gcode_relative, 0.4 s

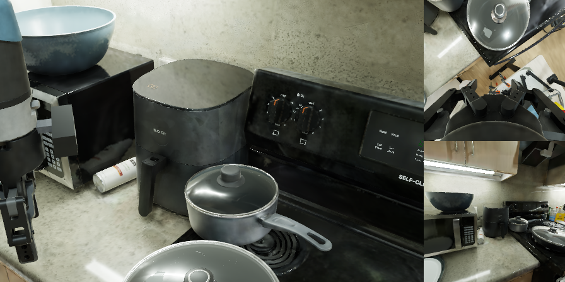R 335 -6 299, 0 -1 -100, -66 -75 1, 85. Camera 48 -459 700, 75 45 -48, 52 -86 0

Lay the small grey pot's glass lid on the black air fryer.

G91 G1 X64.7 Y-17.6 Z-7.9 A-1.3 B-6.8 C4.8 S84.9
